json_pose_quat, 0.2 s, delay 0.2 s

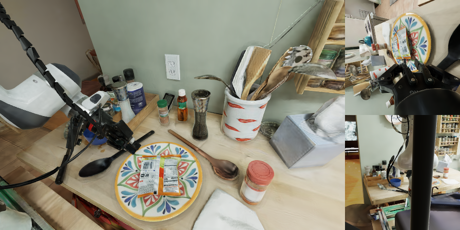R 347 -181 62, 11 -78 -62, -6 62 -79, 35. Camera 108 -494 449, 68 43 -59, 48 -87 -8
{"arm": {"position": [0.347, -0.181, 0.062], "rotation": [0.034, -0.052, 0.898, -0.435], "gripper": 0.035}}

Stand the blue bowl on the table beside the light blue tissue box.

{"arm": {"position": [0.354, -0.096, 0.146], "rotation": [0.047, -0.049, 0.954, -0.291]}}
